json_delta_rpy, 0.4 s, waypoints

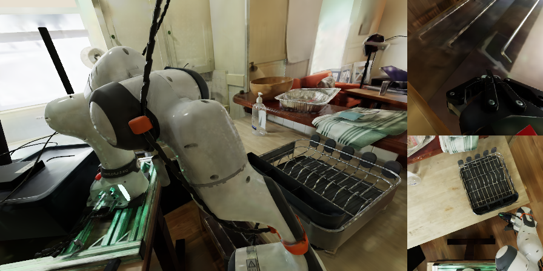R 451 -219 -146, 30 75 -59, 8 60 80, 1. Camera 282 -537 497, 6 90 -44, 99 -11 -11

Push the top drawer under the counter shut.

{"arm": {"position": {"x": 5.1, "y": 2.7, "z": -0.9}, "rotation": {"roll": -0.7, "pitch": 0.5, "yaw": 0.1}}}
